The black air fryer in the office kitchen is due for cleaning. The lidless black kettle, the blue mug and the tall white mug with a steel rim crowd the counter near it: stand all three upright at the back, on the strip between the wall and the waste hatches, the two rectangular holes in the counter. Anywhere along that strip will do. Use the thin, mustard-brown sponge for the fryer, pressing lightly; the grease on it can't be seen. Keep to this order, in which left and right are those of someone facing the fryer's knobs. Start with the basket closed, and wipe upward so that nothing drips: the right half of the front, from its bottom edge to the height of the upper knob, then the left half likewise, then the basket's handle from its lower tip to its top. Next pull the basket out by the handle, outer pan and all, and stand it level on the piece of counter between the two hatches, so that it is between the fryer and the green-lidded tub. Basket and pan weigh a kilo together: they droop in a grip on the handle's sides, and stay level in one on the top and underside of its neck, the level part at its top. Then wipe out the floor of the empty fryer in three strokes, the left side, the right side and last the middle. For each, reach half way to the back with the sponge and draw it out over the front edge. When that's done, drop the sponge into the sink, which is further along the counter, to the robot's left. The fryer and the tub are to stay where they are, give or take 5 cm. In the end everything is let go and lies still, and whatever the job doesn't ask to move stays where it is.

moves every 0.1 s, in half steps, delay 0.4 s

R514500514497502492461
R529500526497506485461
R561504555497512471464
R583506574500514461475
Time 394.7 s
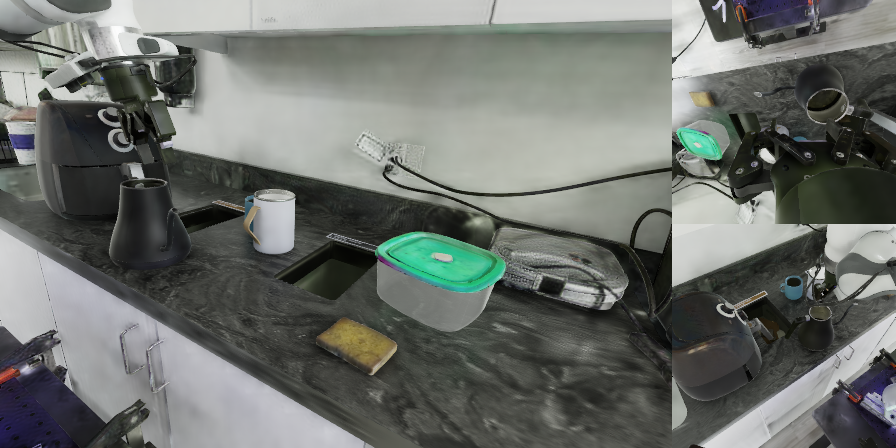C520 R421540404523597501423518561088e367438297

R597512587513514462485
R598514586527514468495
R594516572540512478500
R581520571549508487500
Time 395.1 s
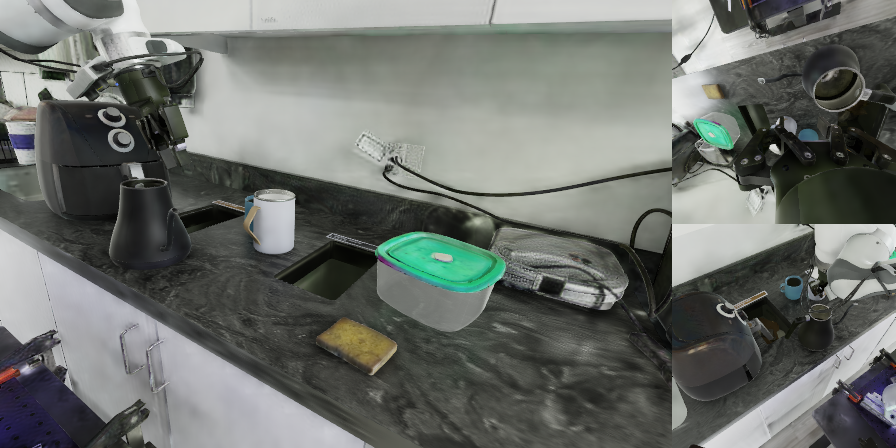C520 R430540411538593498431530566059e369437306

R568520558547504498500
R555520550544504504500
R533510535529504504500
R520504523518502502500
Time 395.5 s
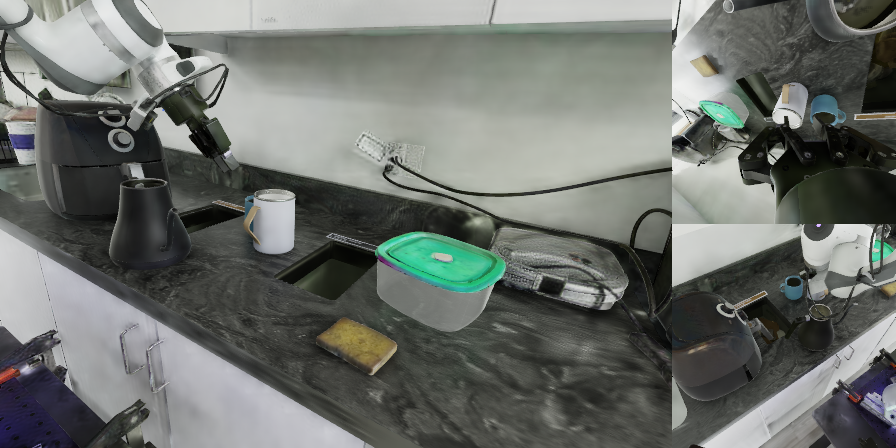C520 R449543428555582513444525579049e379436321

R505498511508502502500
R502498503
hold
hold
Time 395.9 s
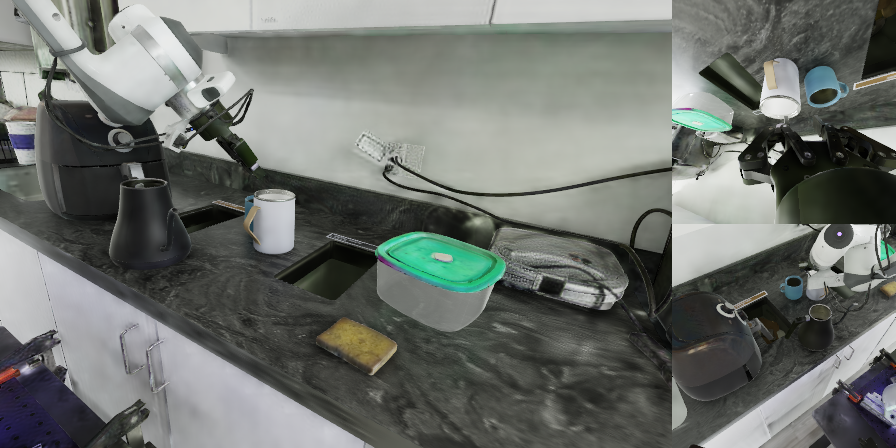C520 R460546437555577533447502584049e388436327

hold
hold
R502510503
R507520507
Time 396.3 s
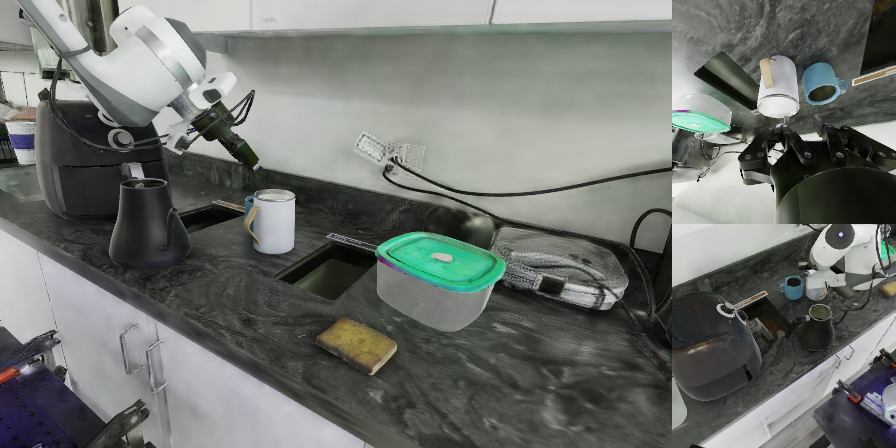C520 R460546437554577534447500585049e389437328

R514536514
R522546519
R522548519
R523542516
R517524510
R510516508
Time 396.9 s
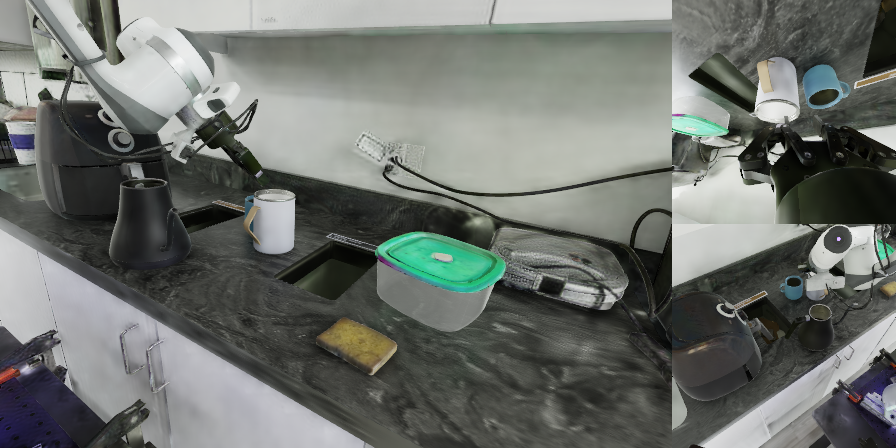C520 R462551439554577534447500585049e394438331

R503504505
hold
hold
hold
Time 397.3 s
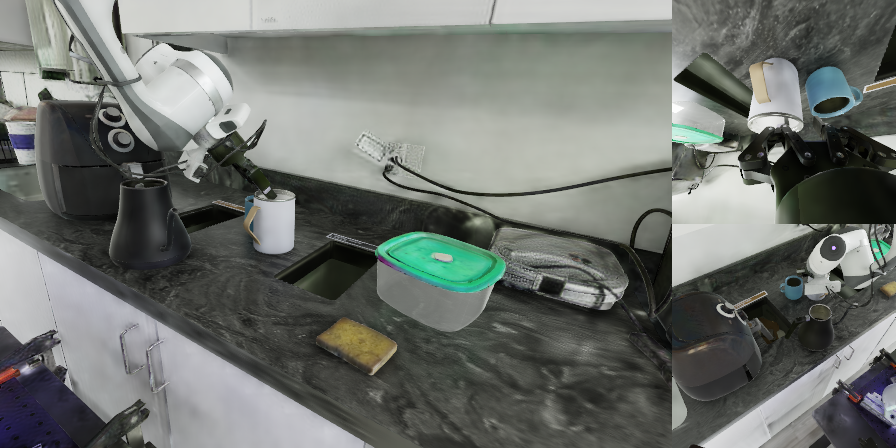C520 R465559441554577534447500585049e403441336

R503500501499500498460
R501500502499498498460
R501500502500498500460
R501502502500500500466
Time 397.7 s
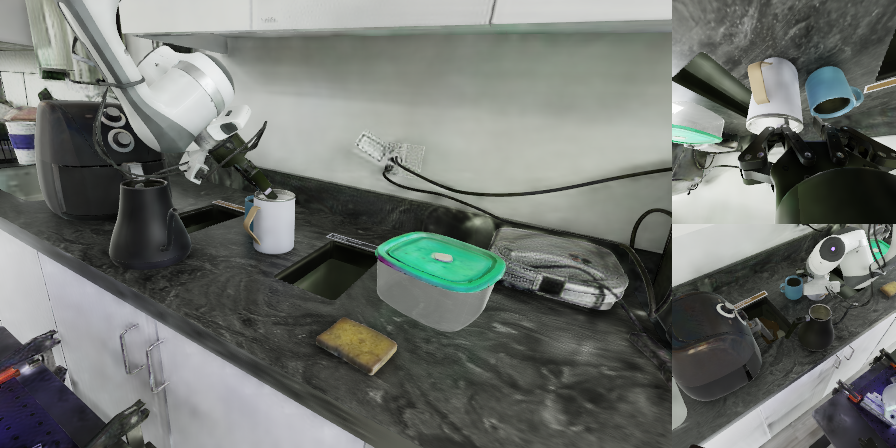C520 R465560442554577534447500585049e404441336

R501502502500500500476
R499502503500500500486
R500500500500500500489
R500500500500500500489
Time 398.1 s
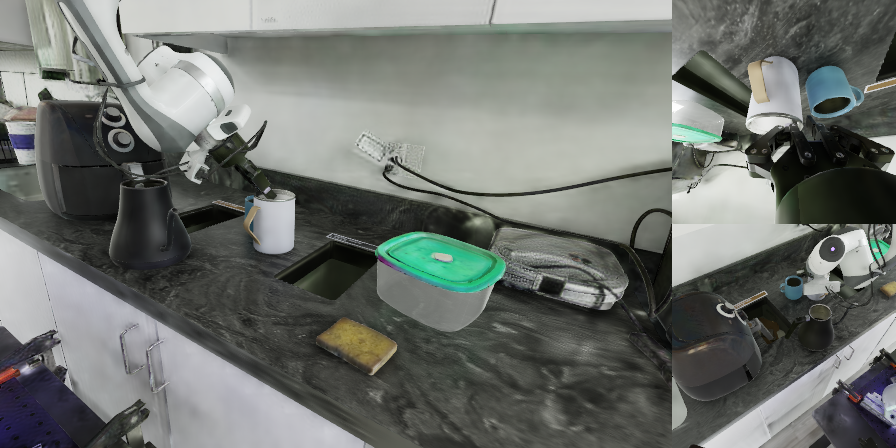C520 R466560442554577534446500584019e404441336

R500494500500500500489
R500486500
R518474512500494500490
R536464524501490497490
R561474558502480499490
R571490585500472500490
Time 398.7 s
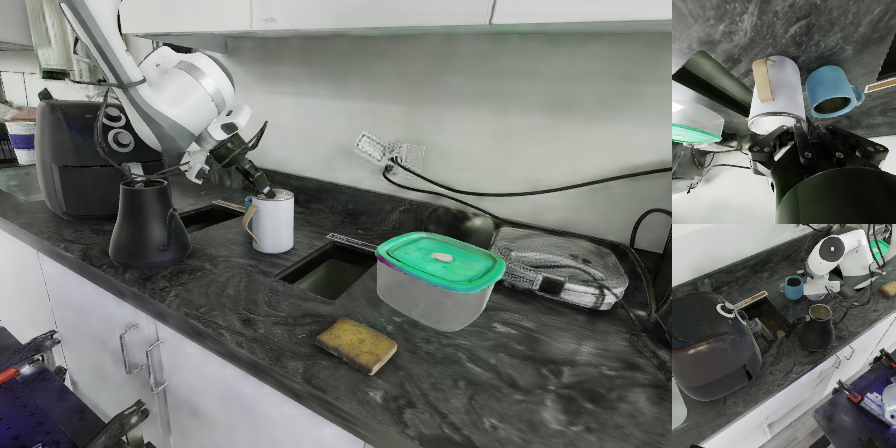C520 R466560442554577534447500585012e404441336

R557496614499468503490
R533492625500468500490
R489488630500468500490
R473490629499470498490
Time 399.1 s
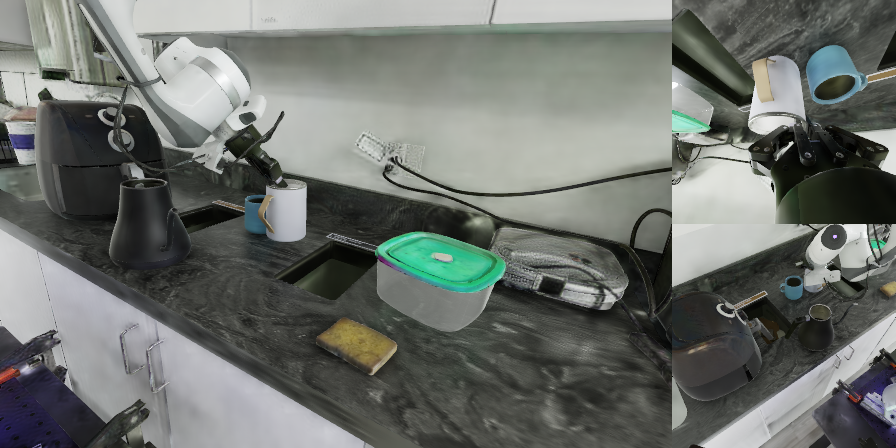C520 R474555450551576540438501578012e409444338

R452492619500472500490
R439492613500474500490
R421494601500474500490
R414494594499476498490
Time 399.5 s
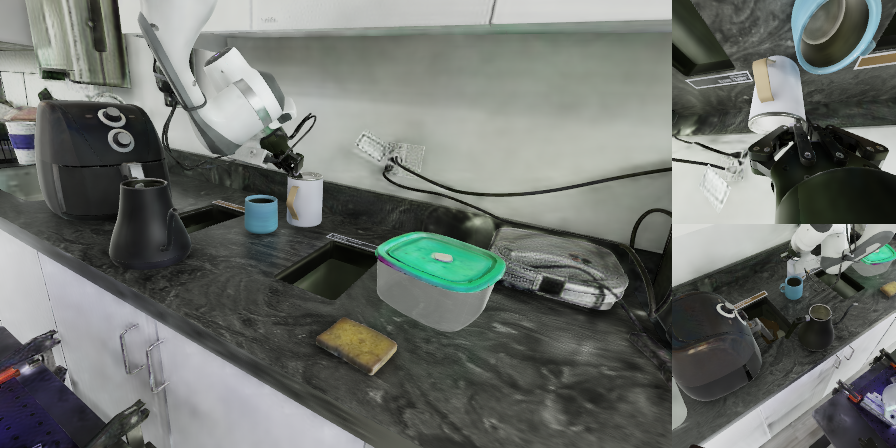C520 R477555476539577551421500561012e424455348

R404496583500476500490
R397496576500478500490
R392498565500478500490
R389498557501480497490
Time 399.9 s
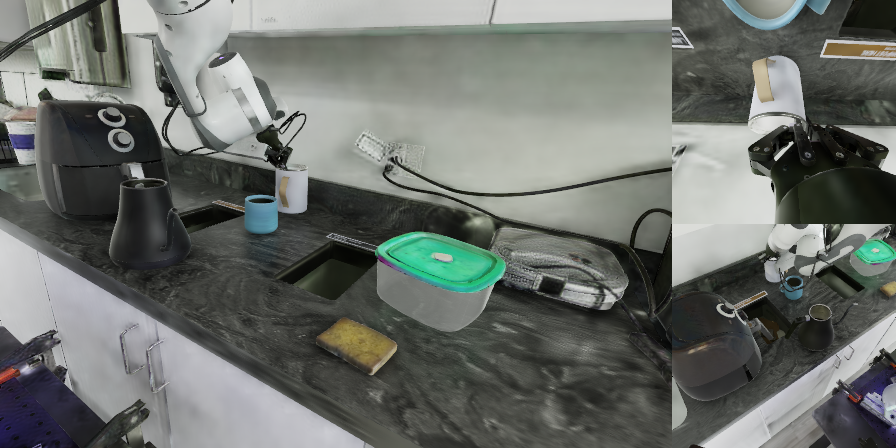C520 R462555498528577558410500544012e428465358

R394502547500482500490
R406506539500484500490
R443514523500490500490
R470516513502494499490
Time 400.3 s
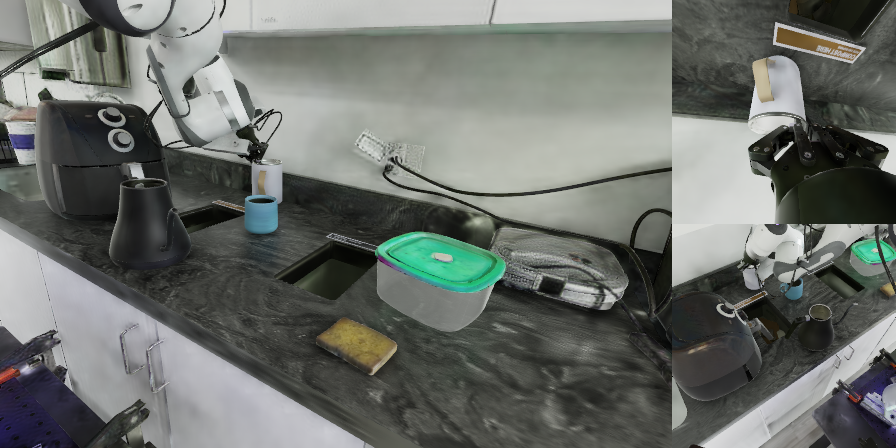C520 R438556513518577561404500528012e425471366

R494510506
R501502504
hold
hold
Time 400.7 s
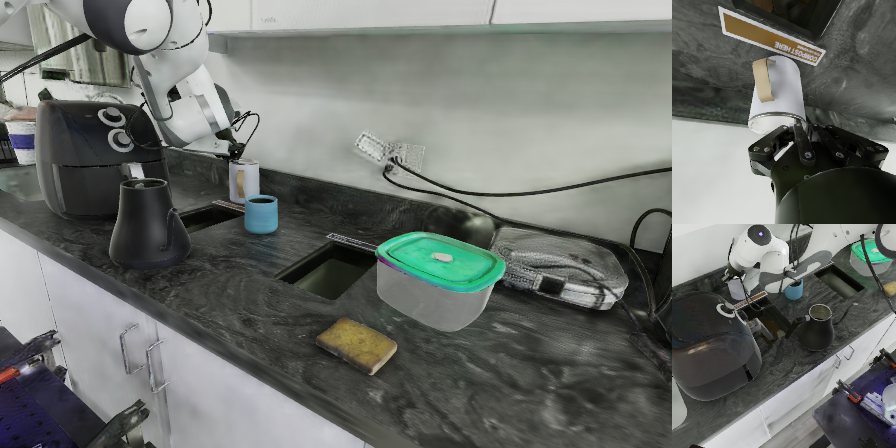C520 R421559520511577562402500518012e421474372

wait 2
R500500500500500500537
R499500498500500500537
R499500498500500500535
R499496498500500500525
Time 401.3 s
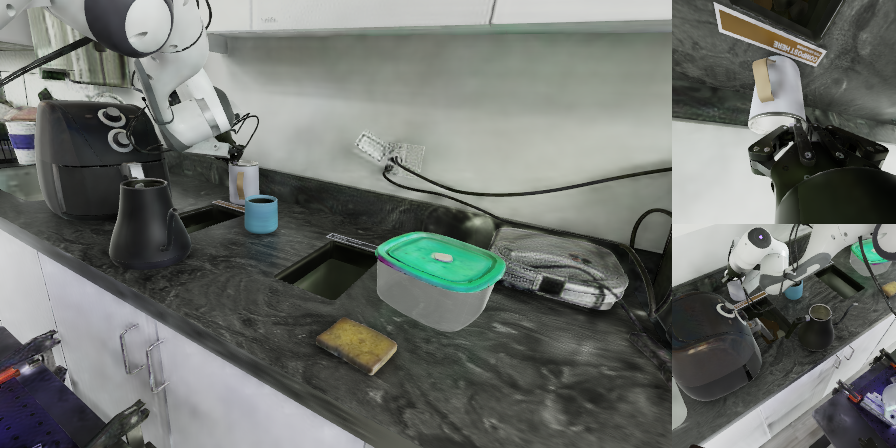C520 R420560520511577563402500517012e420475373

R498486494500500500515
R498480487500500500505
R498464461501500502500
R499452438505498504500
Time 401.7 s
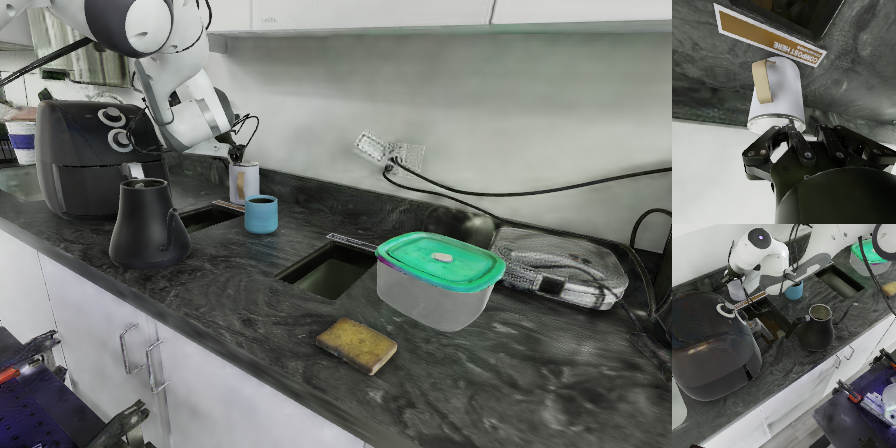C520 R420560520511577563402500517038e420475372

R515454401508500509500
R530466379510504515500
R545488366504516517500
R553498368497526514500
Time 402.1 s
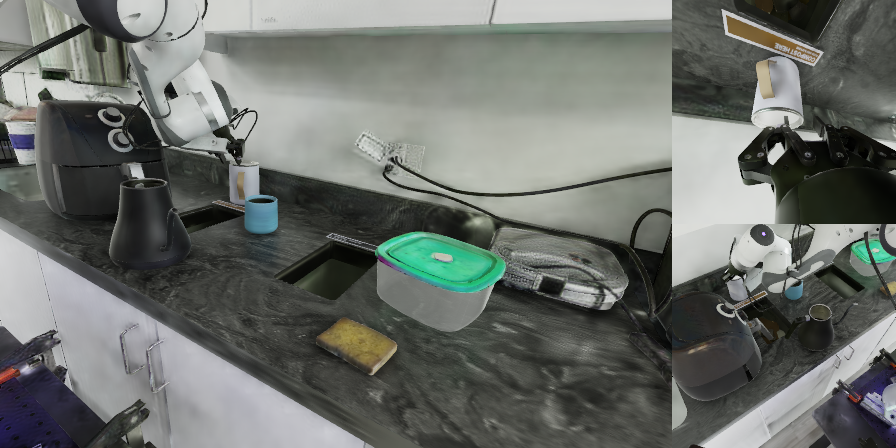C520 R420555516511576565402500517049e420469368

R561506375488536511500
R569512377483544511500
R578522380478550507500
R575524385476552504500
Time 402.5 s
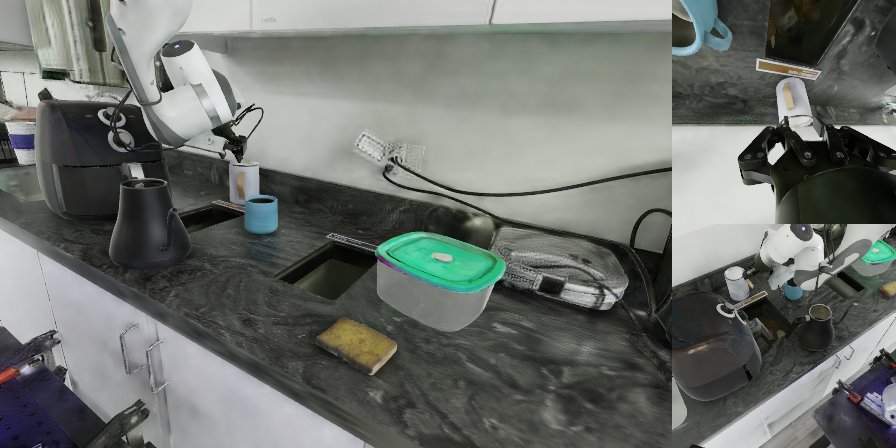C520 R429549492510573567404489526049e418454351

R575522392475554502500
R575522397475554502500
R554518426481540501500
R532512454487526499500
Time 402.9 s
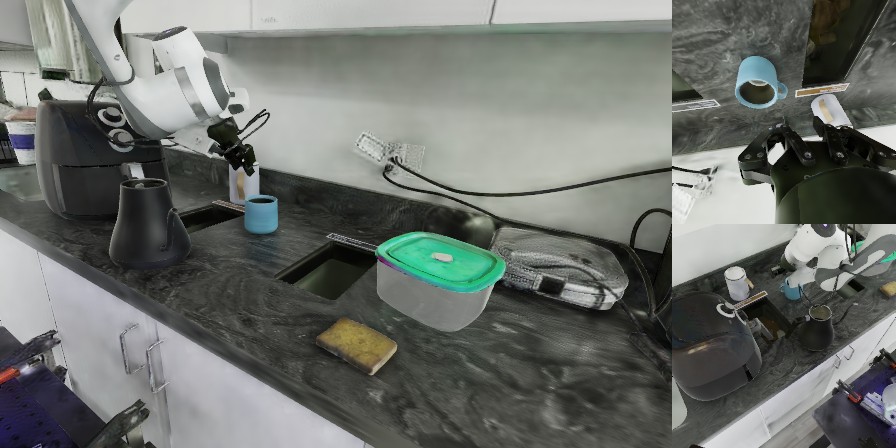C520 R445552466525582551419489558049e409444340

R509506482496512501500
R504500495
hold
hold
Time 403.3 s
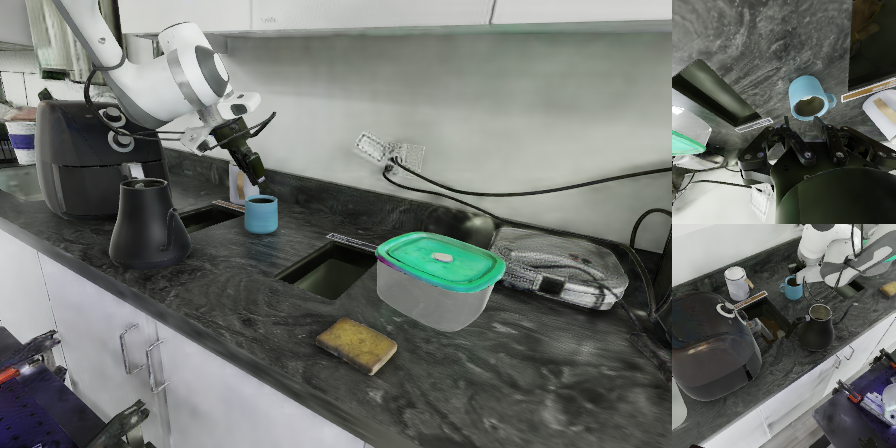C520 R459557447538589527444499583049e403441336

hold
hold
R502510499
R506520501
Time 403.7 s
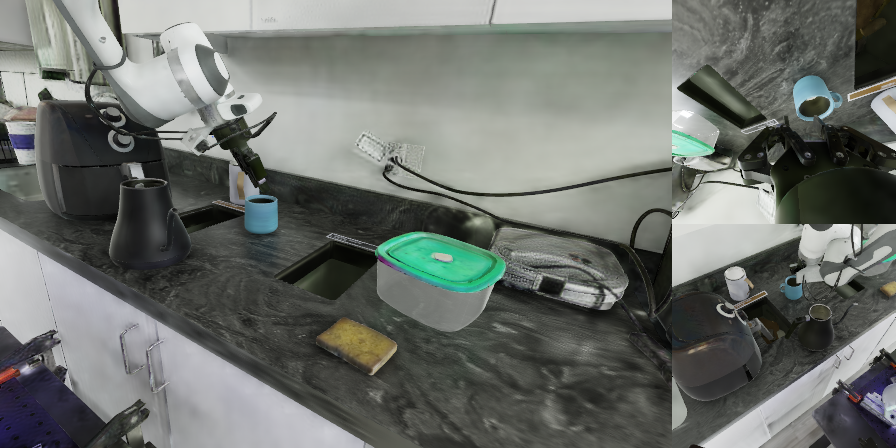C520 R460557446539589524447500585049e403441336

R512540507
R518552512
R519554514
R516546513
R509530511
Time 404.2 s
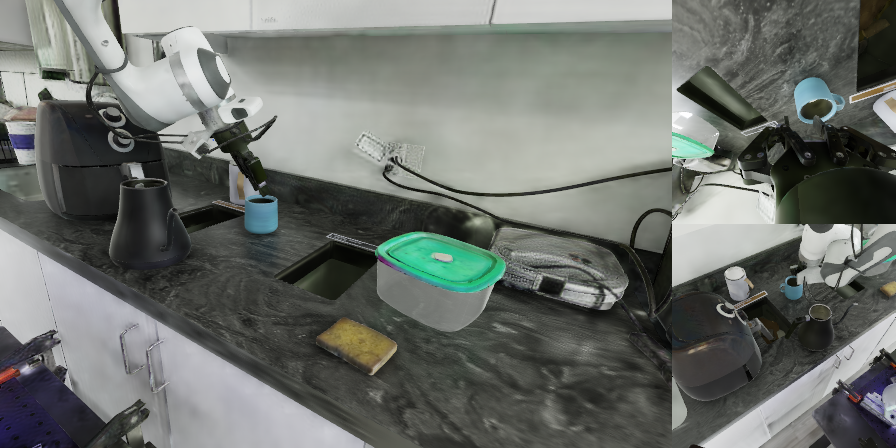C520 R460560445538589524447500585049e405442337

R507520507
R505506504
R502502503
hold
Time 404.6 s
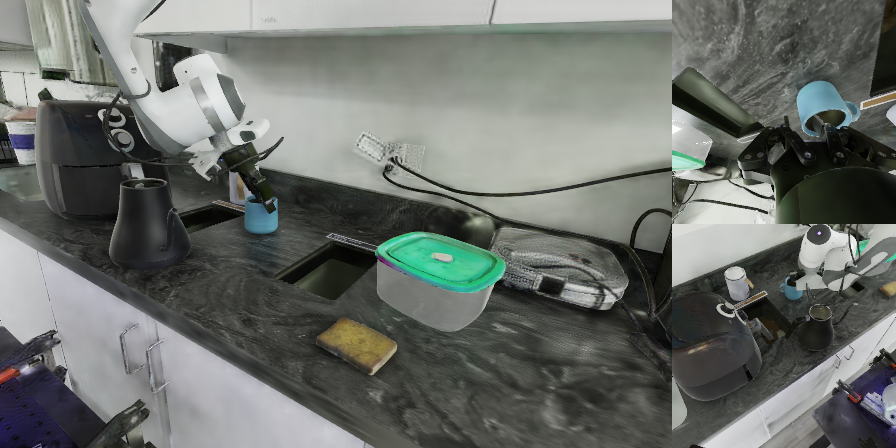C520 R463570447538589524447500585049e413446342

hold
R501502502500498500460
R501502502500498500460
R501502502500500500460
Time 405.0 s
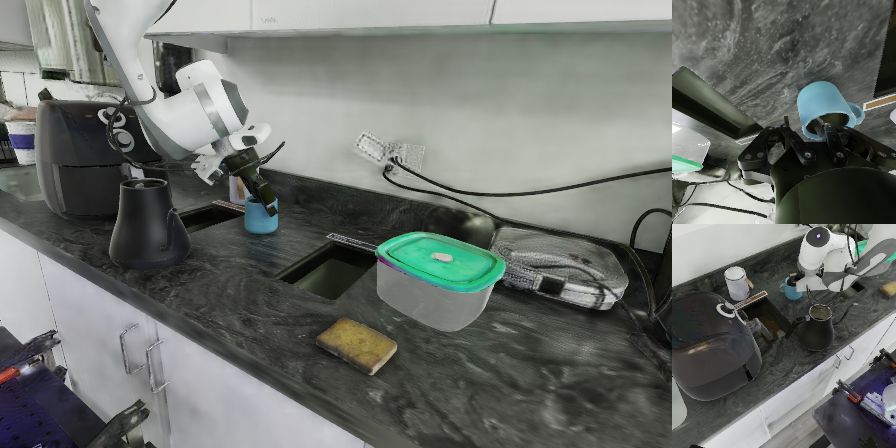C520 R464572448538589524447500585049e414447343

R501502502500500500466
R501502502499500498476
R502502499499500498486
R502502499500500500489
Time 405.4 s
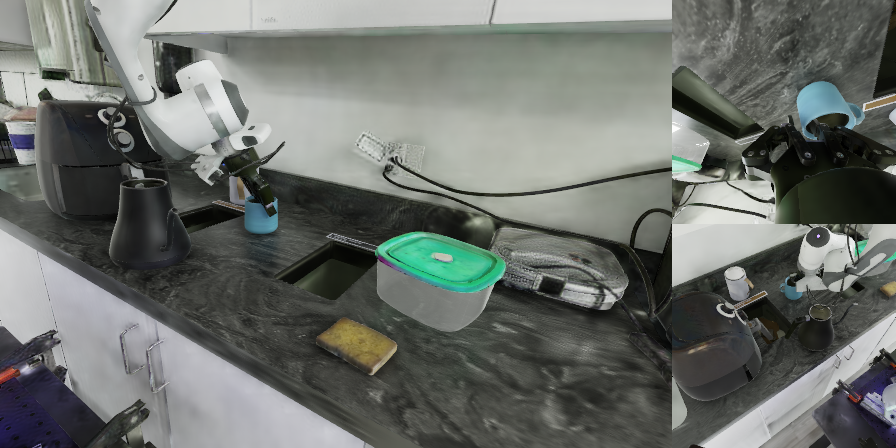C520 R464572448538589524446500584029e414447343

R500502500500500500489
R499502498500500500489
hold
hold
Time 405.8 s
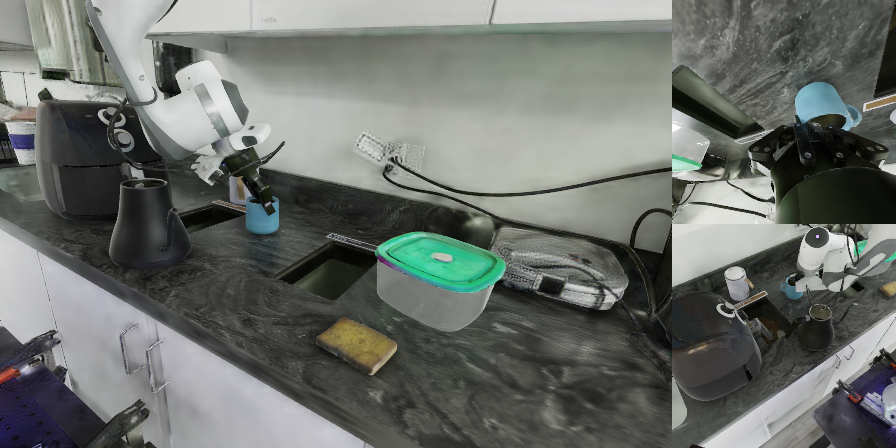C520 R464572448539589524446500584011e414448343

R499494498
R500486500
R497470521500510500490
R496456544500520500490
R490458589499534498490
R486472615499544498490
R483490632499544498490
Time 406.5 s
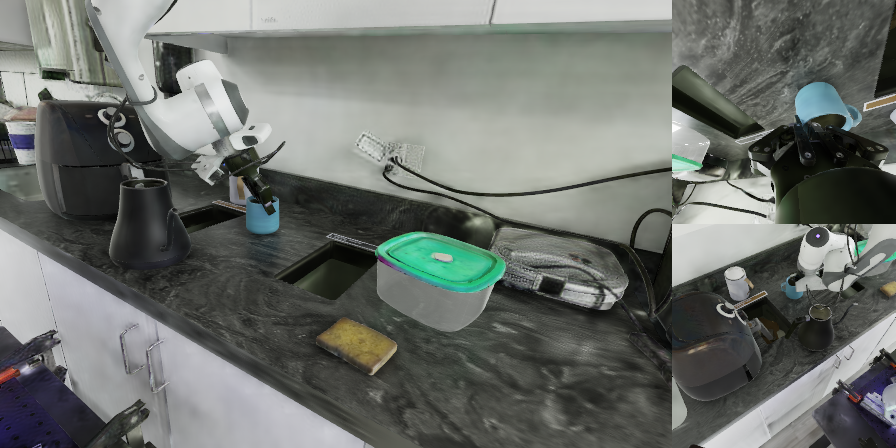C520 R464571448539589524447500585011e414448344

R485496628500540500490
R488508607500534500490
R489516594500530500490
R491524559500520500490
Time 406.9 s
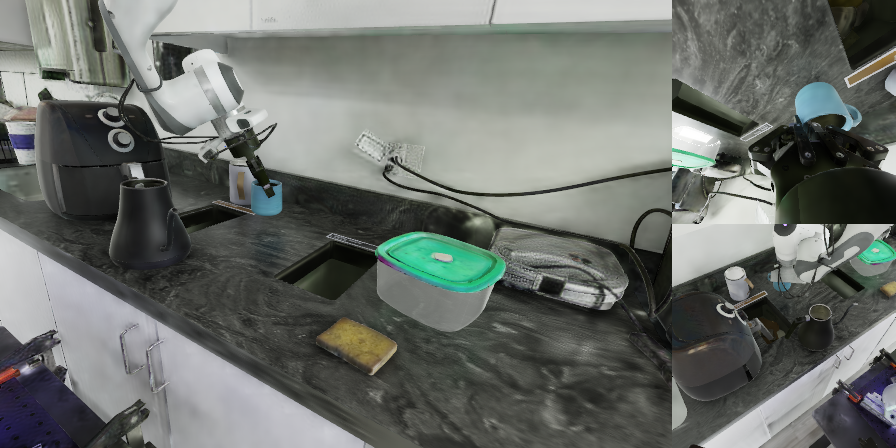C520 R461565466544589513472501596011e414454354

R497522536500510500490
R504510509
R503500505
hold
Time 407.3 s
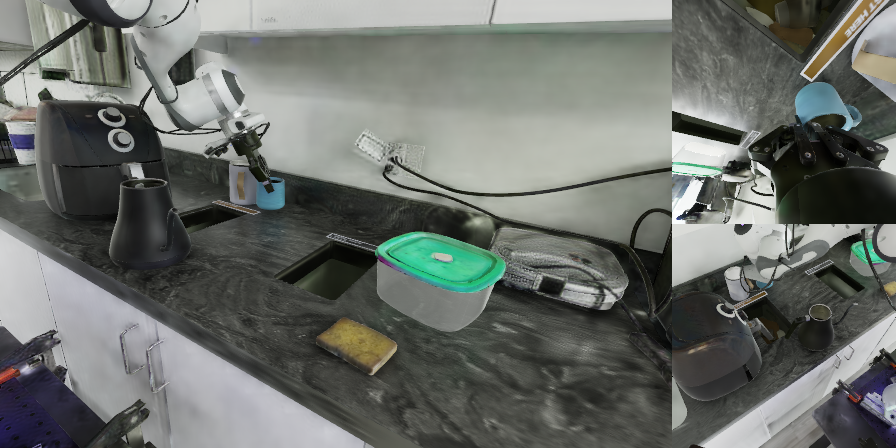C520 R457569487546589501495501600011e415470372

hold
hold
hold
R498498501501500502537
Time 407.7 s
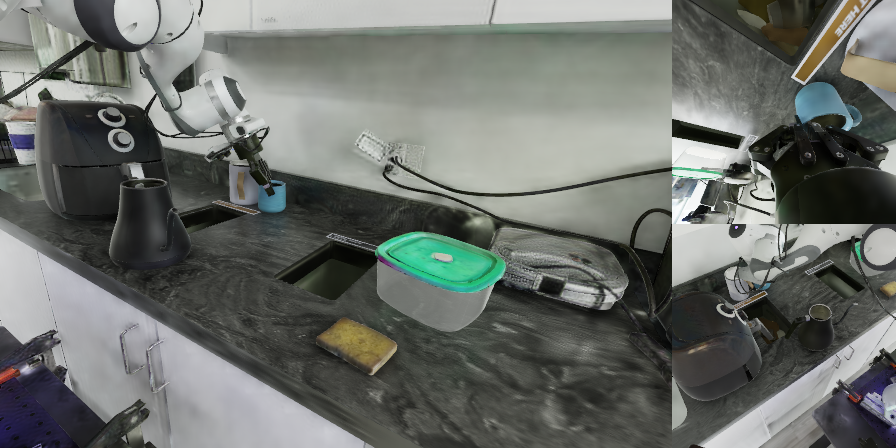C520 R458572489546589500498501600012e414475376

R498498501501500502537
R498498501500500500536
R500496500500500500525
R494486499500500500516
R490476499499500498506
R472454483498500494500
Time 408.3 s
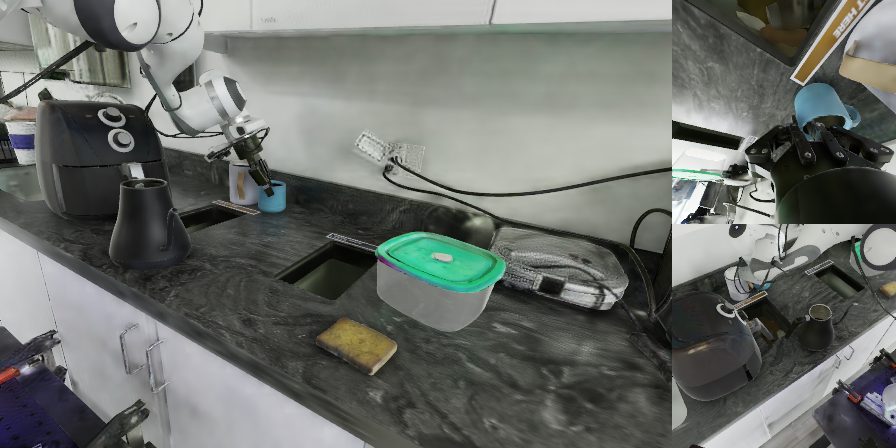C520 R457572490546589500498501600028e414475376

R456442467498502489500
R439438428498508479500
R433446400499510469500
R429452379501514466500
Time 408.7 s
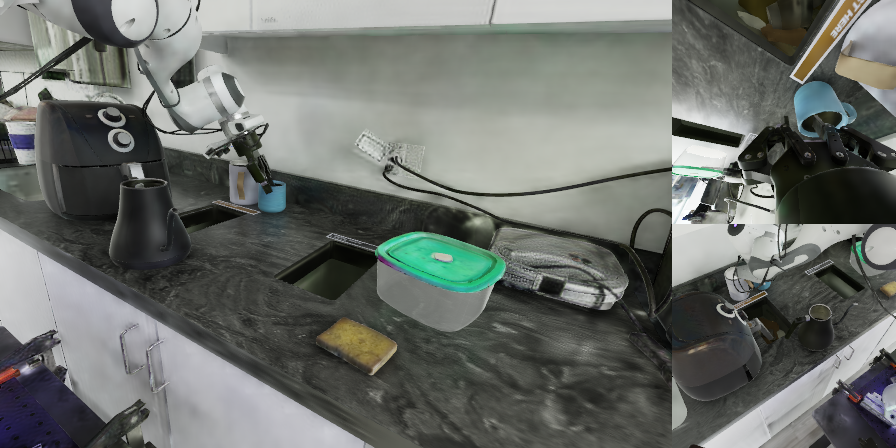C520 R456569489547588500498501600049e412473375

R433448374503516469500
R440446374505518475500
R440450374507522478500
R433458371508526487500
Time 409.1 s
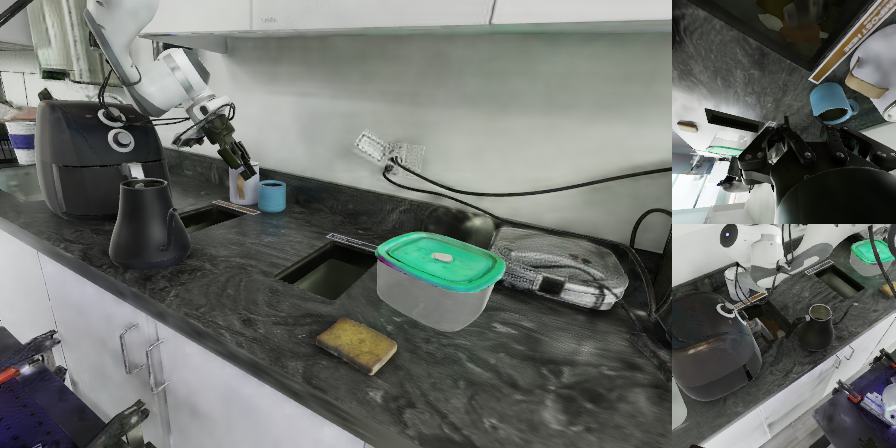C520 R443557474560580496504502600049e403458366

R425462374510528493500
R423474381513532501500
R417484387512532507500
R435494421508524509500
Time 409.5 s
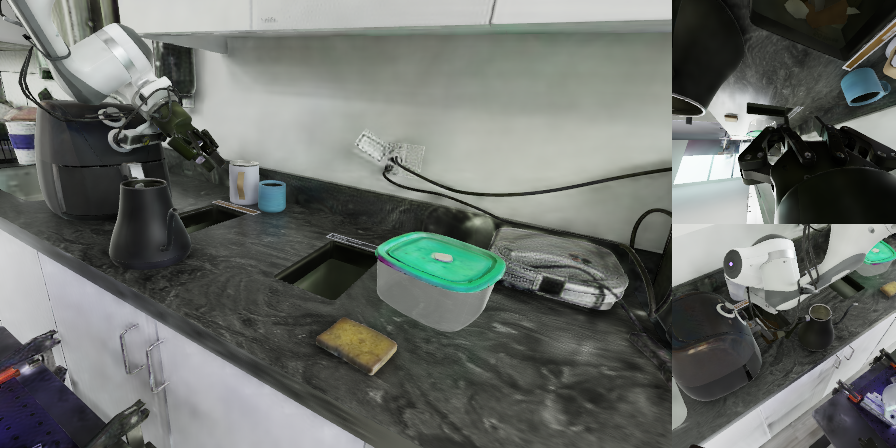C520 R430546448572568488519496598049e390444349

R457496450504516507500
R484502480502508503500
R496502493
hold
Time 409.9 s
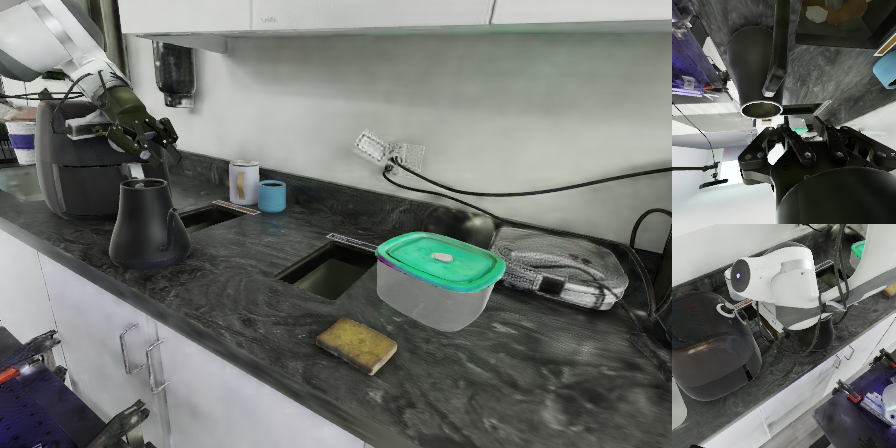C520 R413541424568570479541489591049e381438334

hold
R503508498502492499500
R508516494502486499500
R518534488500480500500
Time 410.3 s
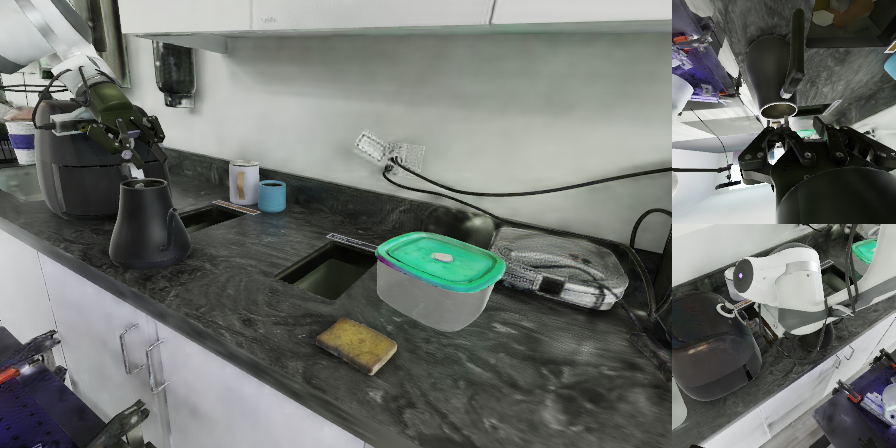C520 R410541420565572476546488588049e379437330

R527542489500476500500
R529546493501484502500
R527542494501492502500
R519526499
R513520501
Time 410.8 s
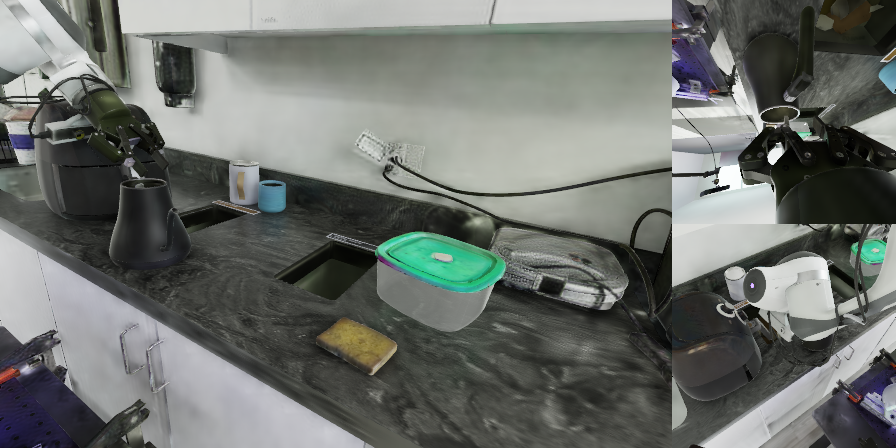C520 R412545419567572484535488593049e378436327

R504508502
hold
hold
hold
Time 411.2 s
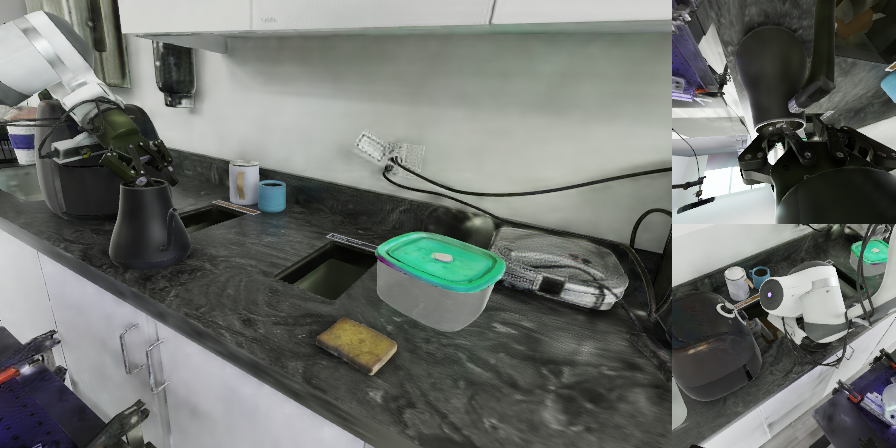C520 R416553417567573488530488595049e379436327

R501500502500500500460
R503500501500500500460
R503502501500500500460
R502502499500500500466
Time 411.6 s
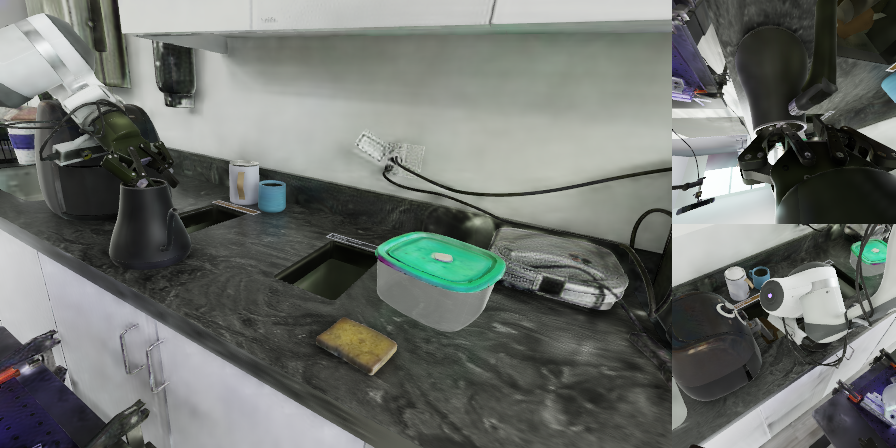C520 R417553417567573488530488595049e379436327

R500502500500500500476
R500500500502500499486
R500500500499500498489
R500500500499500498489
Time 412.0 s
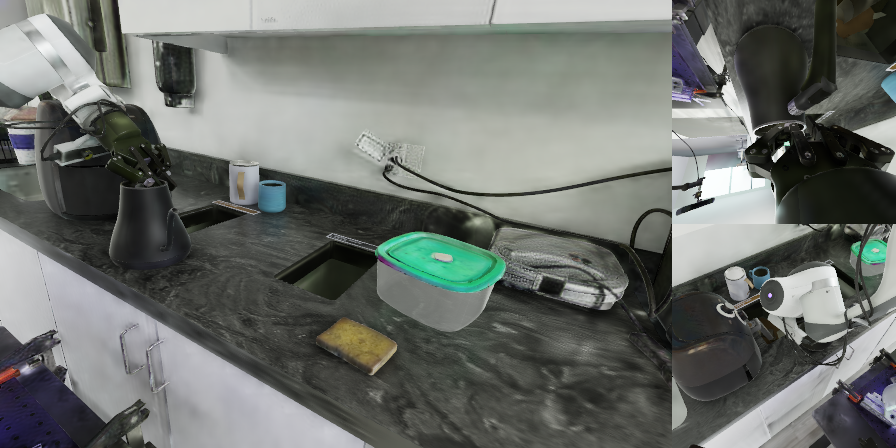C520 R417554417567573488530488595019e379436327

R502500499500500500489
hold
hold
hold
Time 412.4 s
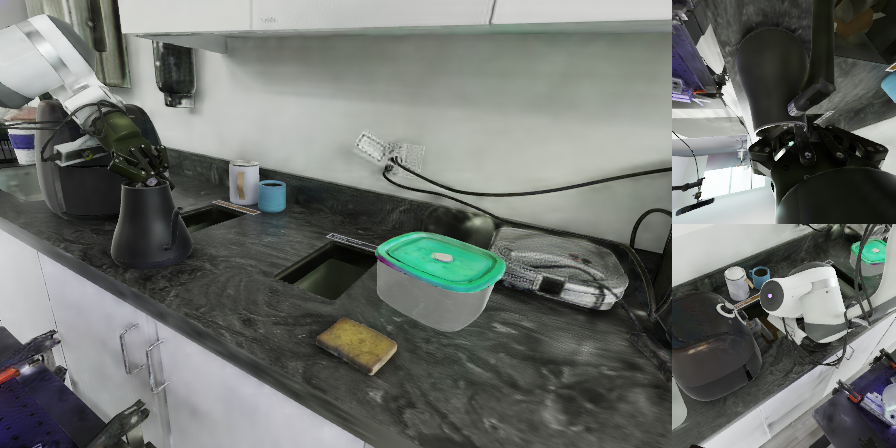C520 R417554418568573488530488595011e379436327

hold
R499492498
R499484498
R508470504
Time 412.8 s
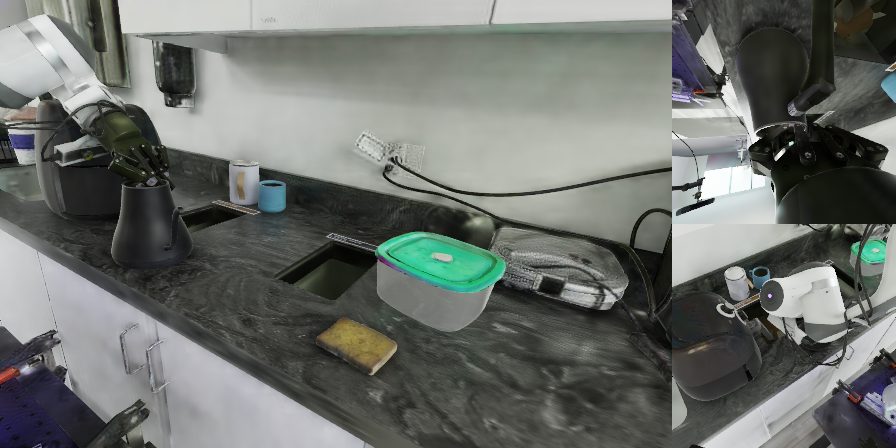C520 R417554418568573488530488595011e379436327

R514458510500498500490
R544464526499494498491
R563476540500490500491
R589490554500486500492
R597494558500484500492
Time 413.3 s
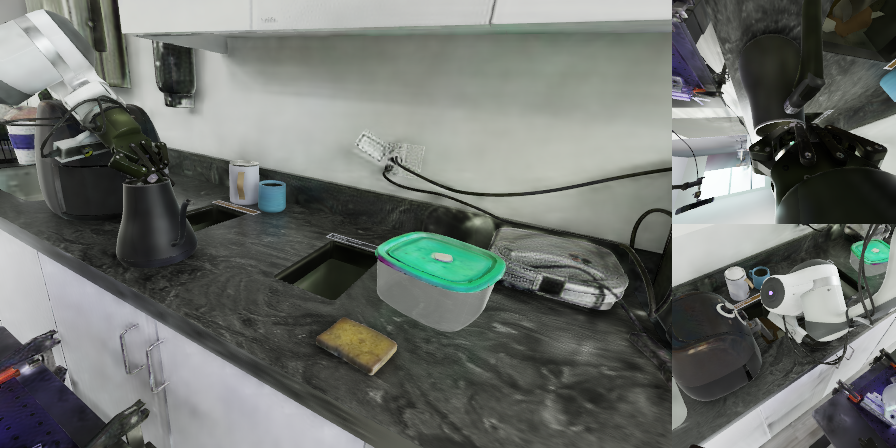C520 R418551418568573488529488595009e379436326

R595494559502484499491
R594494557502484499492
R594494557502486499492
R597492558502488499492
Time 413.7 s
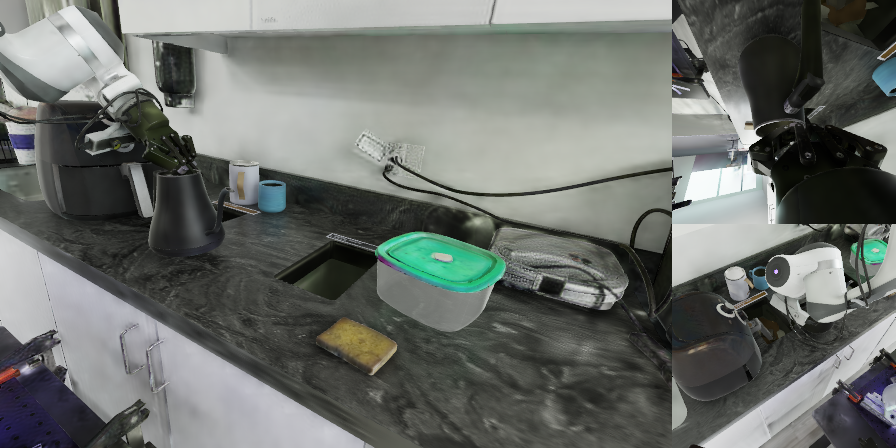C520 R433548425568573493522488597009e382436328

R597492558500490500492
R598490557499492498492
R596490556501492497492
R595490559502492499492
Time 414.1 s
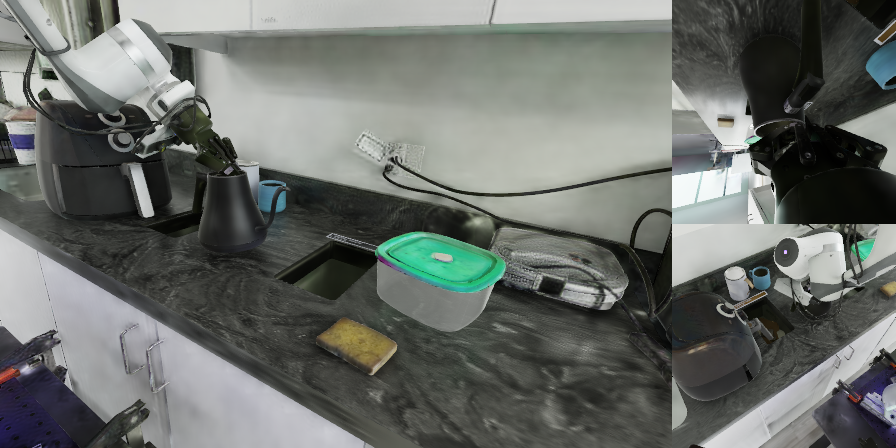C520 R453549436568573501512488599009e390439335

R597490558
R599490559502496499492
R595490559
R596490556499496498492
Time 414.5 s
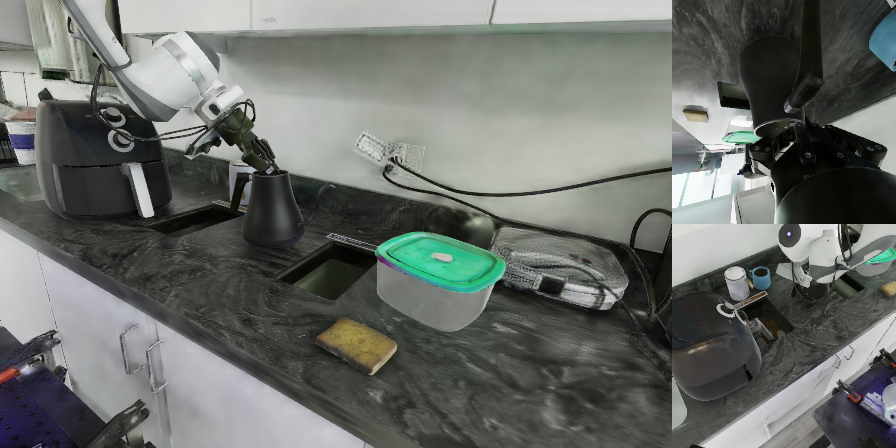C520 R473549446568573505506488599009e400443344

R598488557499496498492
R598490560
R597490558502496499492
R598490557
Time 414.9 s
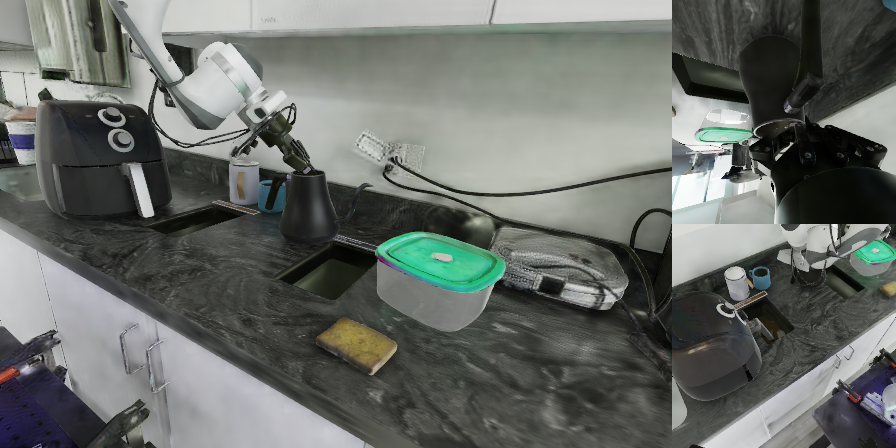C520 R494549456568573507503488599009e410451353

R586494553500496500492
R574498546
R544504530
R522508519
